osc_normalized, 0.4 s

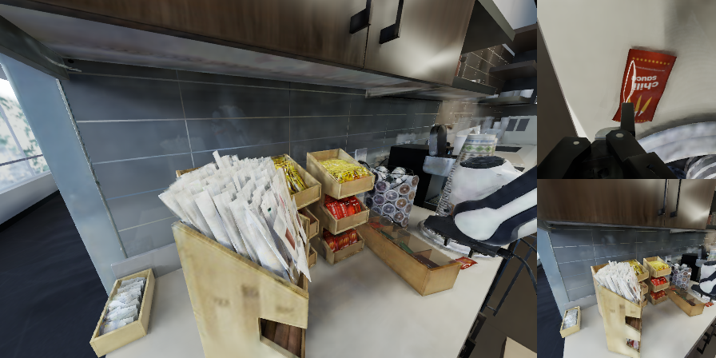R 292 -324 68, -2 -37 -93, 99 -13 3, 56. Camera 240 454 494, 80 -50 -32, -54 -84 -4

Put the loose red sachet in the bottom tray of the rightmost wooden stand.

[-0.005, -0.001, 0.000, 0.006, 0.005, 0.006, -0.27]
